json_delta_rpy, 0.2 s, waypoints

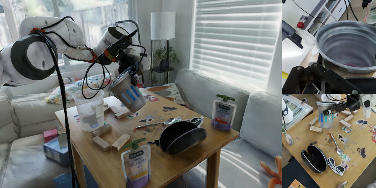R 501 7 168, -69 -64 -33, -35 70 -62, 83. Camera 128 -458 398, 64 66 -38, 71 -70 -3

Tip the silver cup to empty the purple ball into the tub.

{"arm": {"position": {"x": 1.2, "y": 1.9, "z": -0.3}, "rotation": {"roll": -1.2, "pitch": -0.6, "yaw": 0.0}}}
